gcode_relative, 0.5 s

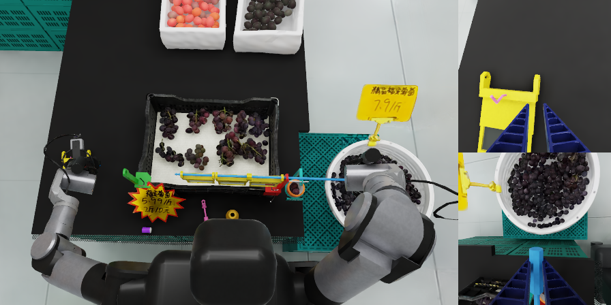R 322 -440 317, 20 -32 -93, -98 2 -21, 17. L 453 551 64, 54 25 -80, 18 -97 -18, 21. Camera 79 -8 1394, 29 -1 -96, 1 -100 2

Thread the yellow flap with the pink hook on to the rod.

T1 G91 G1 X0.0 Y0.0 Z0.0 A0.0 B0.0 C0.0 S0.0
T2 G91 G1 X16.5 Y7.3 Z-23.8 A0.0 B-0.3 C0.2 S19.8
